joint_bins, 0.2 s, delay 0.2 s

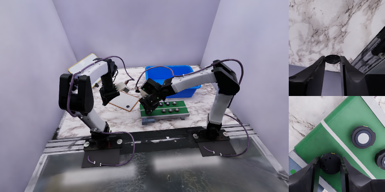R joints 67 96 62 -23 9 13, 168 42 69, 35 42 -84, 77 -64 0, 29. L joints -14 76 64 -77 0 56, 193 291 135, 0 0 -100, -93 -36 0, 22. Camera -386 112 710, 73 -6 -68, -8 -100 0

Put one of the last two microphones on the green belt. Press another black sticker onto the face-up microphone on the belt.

128 128 128 128 128 128 43 128 128 128 128 128 128 34
